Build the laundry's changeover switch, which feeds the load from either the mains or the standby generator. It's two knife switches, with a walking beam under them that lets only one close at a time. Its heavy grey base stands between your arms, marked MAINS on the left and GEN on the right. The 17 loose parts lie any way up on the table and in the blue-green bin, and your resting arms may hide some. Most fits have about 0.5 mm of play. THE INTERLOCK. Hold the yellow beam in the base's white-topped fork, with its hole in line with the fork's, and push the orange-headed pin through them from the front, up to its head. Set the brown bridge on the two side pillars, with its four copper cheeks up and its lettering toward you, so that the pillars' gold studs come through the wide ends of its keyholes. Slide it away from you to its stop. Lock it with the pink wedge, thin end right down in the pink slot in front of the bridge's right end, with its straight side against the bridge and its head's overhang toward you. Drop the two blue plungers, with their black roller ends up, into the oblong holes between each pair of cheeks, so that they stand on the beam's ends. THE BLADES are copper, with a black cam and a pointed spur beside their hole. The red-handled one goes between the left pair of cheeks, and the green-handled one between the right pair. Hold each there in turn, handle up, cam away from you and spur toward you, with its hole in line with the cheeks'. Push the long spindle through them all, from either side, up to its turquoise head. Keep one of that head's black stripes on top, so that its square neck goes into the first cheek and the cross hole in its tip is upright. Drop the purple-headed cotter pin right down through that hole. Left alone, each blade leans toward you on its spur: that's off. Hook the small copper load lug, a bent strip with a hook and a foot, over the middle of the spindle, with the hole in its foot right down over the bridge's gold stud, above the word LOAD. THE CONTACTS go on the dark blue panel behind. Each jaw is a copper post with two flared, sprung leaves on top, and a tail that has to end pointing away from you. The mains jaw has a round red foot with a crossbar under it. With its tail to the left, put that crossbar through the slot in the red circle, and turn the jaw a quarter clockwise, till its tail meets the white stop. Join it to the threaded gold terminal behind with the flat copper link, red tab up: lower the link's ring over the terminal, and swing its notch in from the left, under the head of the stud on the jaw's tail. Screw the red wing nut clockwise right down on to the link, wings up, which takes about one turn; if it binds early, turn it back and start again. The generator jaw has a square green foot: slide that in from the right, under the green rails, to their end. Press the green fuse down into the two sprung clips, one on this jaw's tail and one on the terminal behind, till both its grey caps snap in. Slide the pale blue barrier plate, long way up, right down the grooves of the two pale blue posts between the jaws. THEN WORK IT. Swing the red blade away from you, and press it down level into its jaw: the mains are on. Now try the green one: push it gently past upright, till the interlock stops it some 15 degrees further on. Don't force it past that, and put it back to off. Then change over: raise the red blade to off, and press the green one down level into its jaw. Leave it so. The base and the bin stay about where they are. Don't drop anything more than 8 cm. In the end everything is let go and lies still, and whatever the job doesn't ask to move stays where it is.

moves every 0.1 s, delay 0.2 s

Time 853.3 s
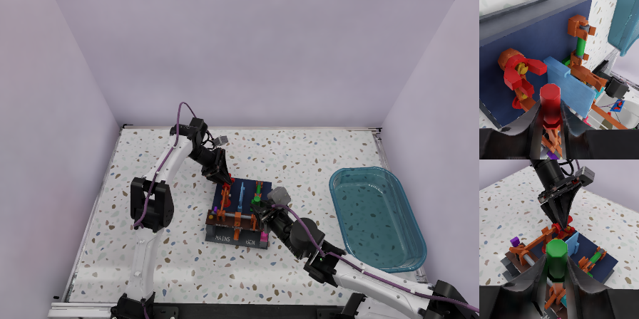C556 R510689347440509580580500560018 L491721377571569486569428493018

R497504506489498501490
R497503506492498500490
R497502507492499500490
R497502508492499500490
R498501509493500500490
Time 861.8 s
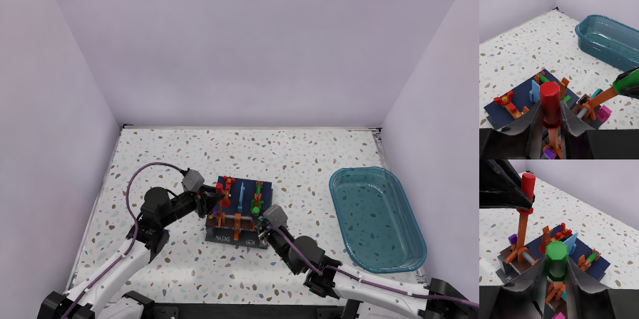C556 R509689339441498581580484558018 L488689351580504560560492420018

R500497501 L496492487520499502490
R500497501 L498495490516499502490
R500497501 L498496491513499502490
R500497501 L498498491512500503490
R500497501 L498499491510500503490
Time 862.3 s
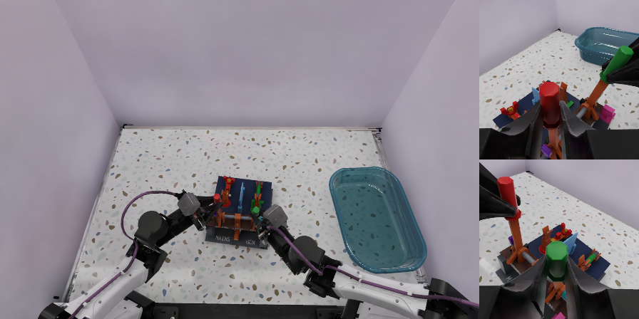C556 R509689339442498581580484558018 L487688345580491559559506420018

R500497501 L498501491510500503490
R500497501 L498502491509500503490
R500497501 L499501493507500503490
R500497501 L499501496505500503490
R500497501 L499501497504500504490
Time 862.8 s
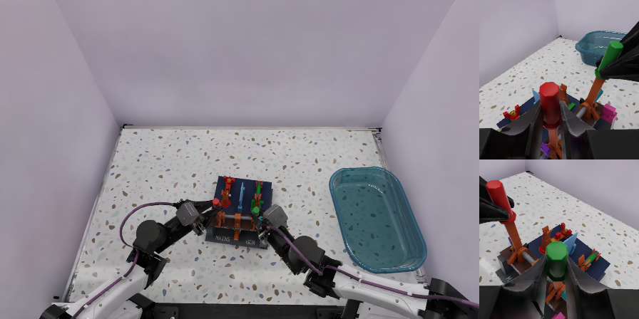C556 R509689339442498581580484558018 L486689343580486558559512420018

R500497501 L499501498503500503490
R500497501 L500501498503500504490
R500497501 L500501498503500504490
R500498501 L500501498503500503490
R500498500 L499501499502499503490
R500497500
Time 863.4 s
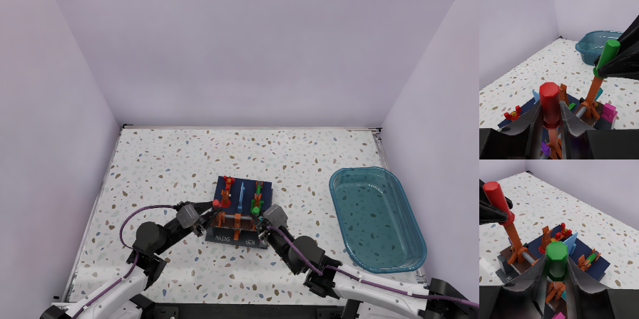C556 R509689339442498581580484558018 L487689342581486557559514420018

R500498500
R500498501
R500498500
R500498500
R500498500
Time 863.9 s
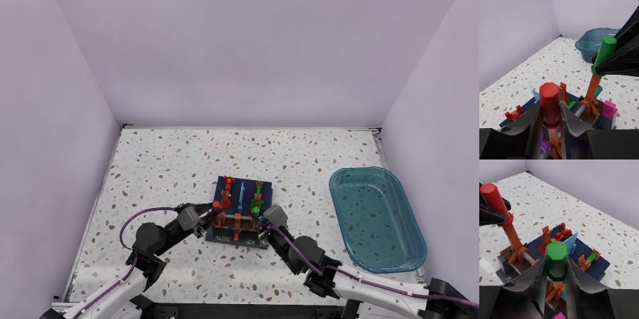C556 R509689339442498581580485557018 L487689342581487557558516420018

R500498500
R500498500
R500498500
R500498500
R500498500
R500498500
hold
R499506501493499498490 L500500501500500499526
R497513502486497495490 L500500501500500499526
R497509508478497497490 L498504497499501500524
R496506511473495499490 L497504492498503500500
R498506514470495501490 L491509486496504501500
R498506516469494503490 L486511482495504501500
R497506517469495504490 L483510484492502503500
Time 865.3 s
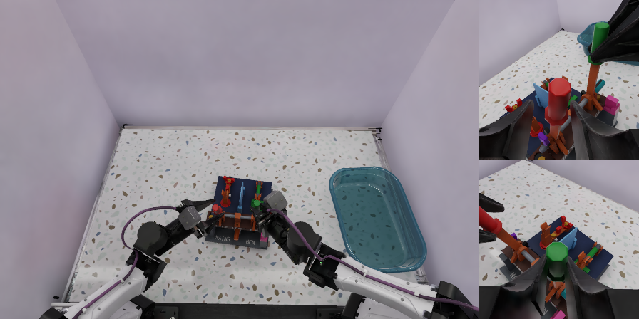C556 R510689345443515581581497558018 L485693342580491559560515421042

R497507517469495505490 L482510488489500504500
R497508516469495505490 L487516491483499507500
R498509516469496506490 L491520494479499509500
R498510515468496506490 L494520493478500510500
R499512514468496507490 L493520492477499511500
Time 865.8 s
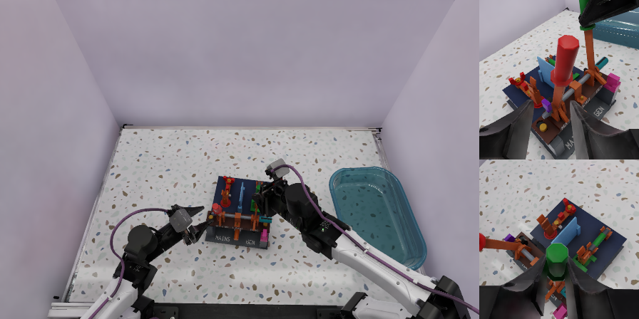C556 R511691355442539571581520555018 L477699339577506563563508423042

R499513513468497507490 L490521489477499511500
R499514512467497507490 L488519487477498511500
R500515511467498507490 L485515486478497512500
R500517510466498508490 L483511486478497512500
R501518508466499509490 L479501495481494513500
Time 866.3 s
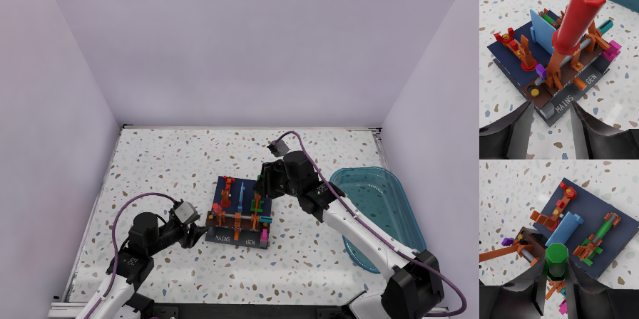C556 R512697364440559554580541544018 L473708336571537560565496425042

R501519507466499509490 L476493505483492514500
R501519505467500509490 L474487517486491514500
R501518503469500508490 L473483526489490514500
R500515500473501508490 L476485526492492511500
R501515500475501507490 L477486528493493510500
